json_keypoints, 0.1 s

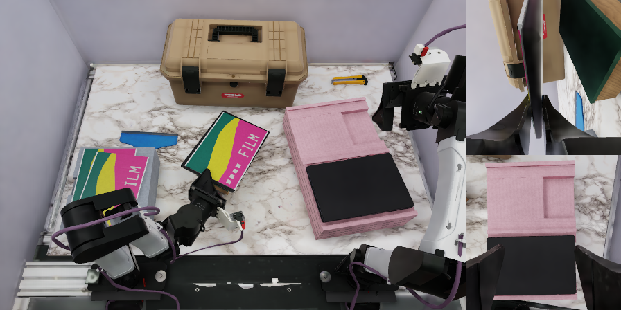R 303 -346 334, 75 12 -65, 15 -99 -1, 85. L 251 91 118, 87 -47 -15, -11 11 -99, 11. Camera -156 25 960, 49 0 -87, 0 -100 0
{"right": {"points": [212.4, -360.2, 411.7, 294.5, -293.8, 334.3, 310.7, -397.5, 333.7]}, "left": {"points": [146.1, 147.3, 135.1, 249.0, 92.7, 102.4, 252.3, 89.4, 132.8]}}

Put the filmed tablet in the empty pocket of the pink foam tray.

{"right": {"points": [212.4, -360.2, 411.6, 294.6, -293.7, 334.2, 310.8, -397.6, 333.6]}, "left": {"points": [146.9, 145.7, 139.9, 251.5, 90.2, 118.1, 253.1, 89.1, 138.0]}}
